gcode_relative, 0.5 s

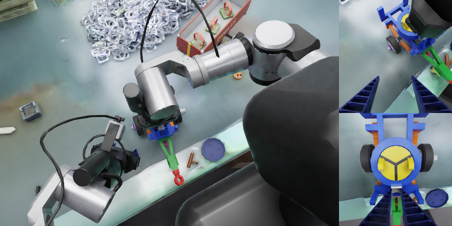R 336 53 116, 9 -1 -100, -15 -99 0, 19. L 313 185 153, 40 -41 -82, -71 -71 0, 65. Camera 92 151 918, 31 -17 -94, -48 -88 0

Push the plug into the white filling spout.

T1 G91 G1 X-11.3 Y-2.6 Z40.2 A1.2 B0.7 C-3.8 S23.9
